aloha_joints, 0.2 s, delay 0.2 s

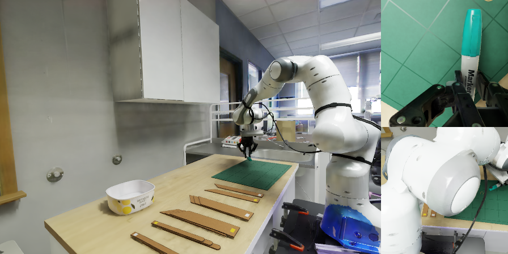R joints -30 23 -11 -110 4 132 14, 482 -401 68, 0 -1 -100, 84 55 -1, 20. Camera 49 797 362, 60 -80 -7, -80 -60 -4
[-0.516, 0.393, -0.190, -1.915, 0.072, 2.309, 0.249, 0.24]

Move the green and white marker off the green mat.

[-0.511, 0.562, -0.121, -1.640, 0.067, 2.201, 0.084, 0.00]
